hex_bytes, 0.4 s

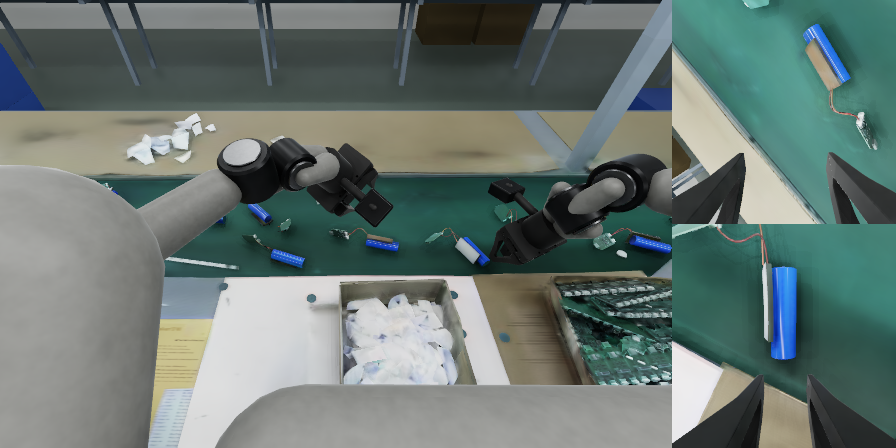R 312 485 397, -23 93 28, 89 8 46, 27. L 44 396 459, 46 79 40, -65 61 -46, 50. Base. Camera 529, 0 71 70, 100 0 0

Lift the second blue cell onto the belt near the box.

7E480A91D7FA7FC7F6B3680080080080080080072E800800800
